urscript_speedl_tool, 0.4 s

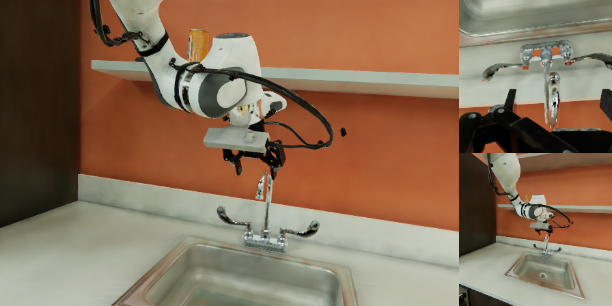R 80 162 746, 25 87 42, -90 5 44, 84. Camera 402, 1 15 99, 100 -7 0

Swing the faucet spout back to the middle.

speedl(in_tool([0.001, 0.000, 0.003, 0.00, 0.00, -0.01]), a=5)
rq_move(1)
